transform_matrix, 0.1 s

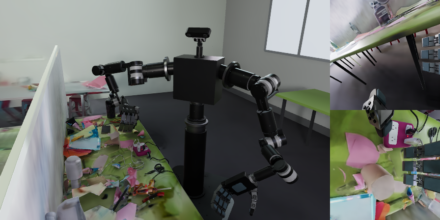R 200 -411 141, 8 -13 -99, -99 -8 -7, 56, tips -109 -59 135, -118 -123 135, -94 -143 136, -70 -162 128. L 472 433 -15, 88 34 -33, 32 -94 -9, 114, tips -111 41 144, -161 175 130, -135 196 130, -109 215 122. Base. Camera 1520 572 878, -83 -44 -34, -47 88 0
right matrix: 0.072 -0.994 0.080 0.200 -0.988 -0.082 -0.132 -0.411 0.138 -0.070 -0.988 0.141; gripper: 0.056; thumb: -0.109 -0.059 0.135; index: -0.118 -0.123 0.135; middle: -0.094 -0.143 0.136; ring: -0.070 -0.162 0.128
left matrix: 0.341 0.324 0.882 0.472 0.024 -0.941 0.336 0.433 0.940 -0.093 -0.329 -0.015; gripper: 0.114; thumb: -0.111 0.041 0.144; index: -0.161 0.175 0.130; middle: -0.135 0.196 0.130; ring: -0.109 0.215 0.122
base: 0.000 0.000 0.000

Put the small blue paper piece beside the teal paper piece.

right matrix: 0.147 -0.986 0.075 0.248 -0.983 -0.154 -0.101 -0.394 0.111 -0.059 -0.992 0.133; thumb: -0.109 -0.060 0.135; ring: -0.070 -0.161 0.128
left matrix: 0.341 0.324 0.883 0.472 0.026 -0.942 0.336 0.433 0.940 -0.092 -0.329 -0.014; index: -0.161 0.174 0.130
base: 0.000 0.000 0.002
